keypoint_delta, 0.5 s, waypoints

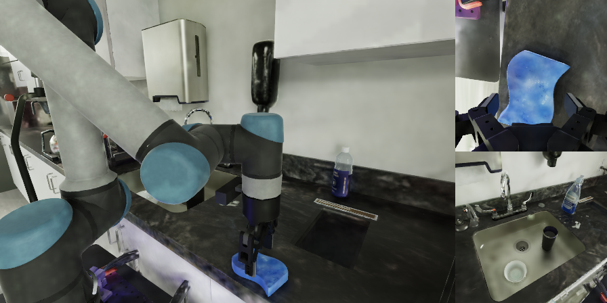R 62 346 398, 0 100 0, 51 0 86, 85. Camera 382, -1 27 96, 100 2 0

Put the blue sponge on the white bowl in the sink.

R499516501519499534477499466
